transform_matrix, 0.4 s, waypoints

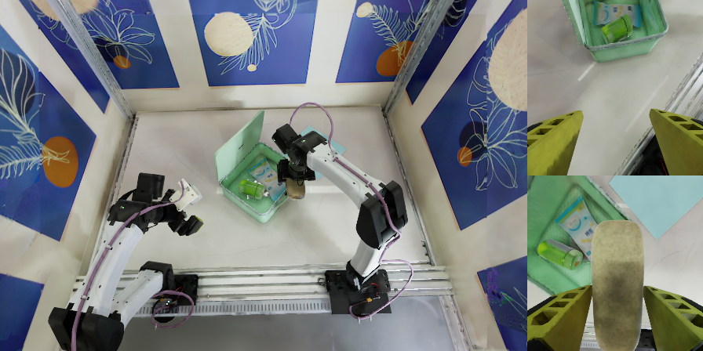R 313 -121 154, 22 1 -97, 3 -100 0, 62. L 195 213 160, 34 -41 -85, -77 -64 0, 84. Camera -154 -23 971, 50 1 -86, -3 -100 -2
right matrix: 0.974 0.033 0.225 0.313 0.031 -0.999 0.010 -0.121 0.225 -0.003 -0.974 0.154; gripper: 0.062
left matrix: 0.542 -0.768 0.341 0.195 -0.649 -0.640 -0.411 0.213 0.534 0.001 -0.846 0.160; gripper: 0.084

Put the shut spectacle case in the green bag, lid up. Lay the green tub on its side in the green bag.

right matrix: 0.722 0.641 0.260 0.377 0.600 -0.768 0.223 -0.046 0.343 -0.005 -0.939 0.137; gripper: 0.021
left matrix: 0.539 -0.753 0.378 0.199 -0.616 -0.658 -0.433 0.220 0.575 0.000 -0.818 0.146; gripper: 0.085
